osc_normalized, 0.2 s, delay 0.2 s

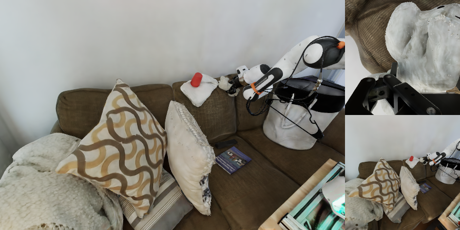R 814 -255 374, 73 -17 -66, -43 64 -64, 74. Camera 63 743 873, 69 -47 -55, -52 -85 7

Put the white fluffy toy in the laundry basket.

[-0.157, -0.141, 0.195, 0.072, 0.058, -0.132, 0.33]
